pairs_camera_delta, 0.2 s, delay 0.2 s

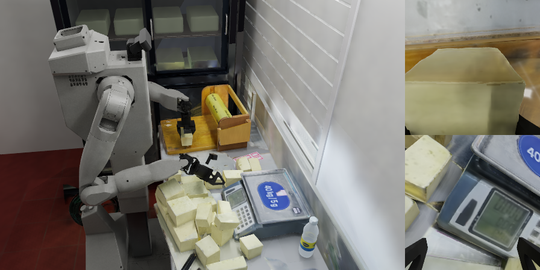R 75 222 1751, 75 45 48, 46 16 -87, 89. L -98 7 2148, -2 85 52, -99 5 -12, 62. Camera 1306, 0 -83 -56

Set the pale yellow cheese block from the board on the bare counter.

R: position x=-1 y=+2 z=+1 | L: position x=+43 y=+31 z=-52 rotation rx=-0.6 ry=+0.5 rz=-1.2 grip=-40
